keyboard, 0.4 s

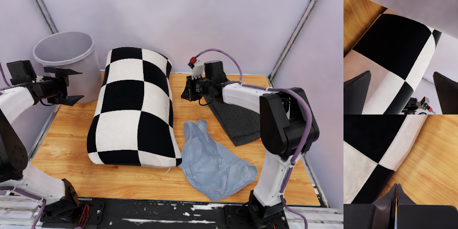R 54 586 574, -64 50 58, 75 28 59, 0. L -371 513 556, 22 53 82, 8 -85 52, 87. Camera 712, 0 78 62, 100 -1 0

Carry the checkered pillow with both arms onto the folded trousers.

R> a4 f17 w3 k1 q1 L> d10 f41 w14 i2 q1 l7
